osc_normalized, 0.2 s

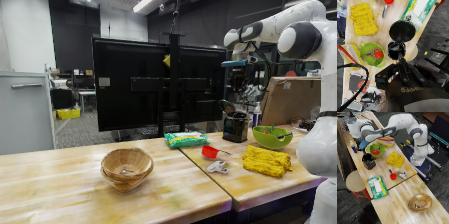R 530 -318 283, -1 2 -100, 100 10 -1, 10. Camera -55 590 352, 80 -57 -19, -58 -82 1

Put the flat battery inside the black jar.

[-0.001, 0.004, -0.131, -0.009, 0.011, -0.001, 1.00]
